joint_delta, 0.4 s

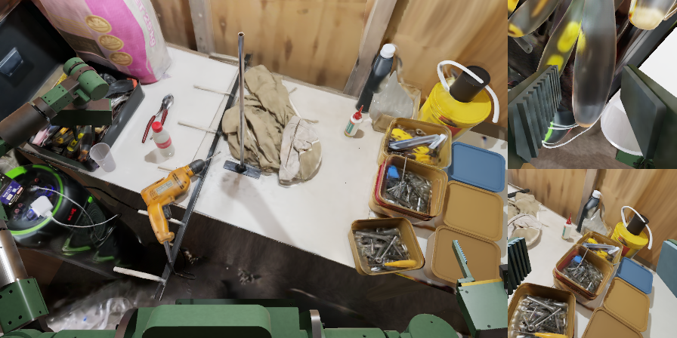R joints 152 22 -53 -131 125 97 32, 181 -478 417, 94 -3 -35, 9 -94 32, 86. L joints -12 61 6 -72 -90 108 -54, 584 446 131, -7 31 -95, 22 -92 -31, 41. Camera 36 -49 1034, 43 -2 -90, 0 -100 2

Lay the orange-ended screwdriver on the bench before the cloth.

L508497503497504494498501
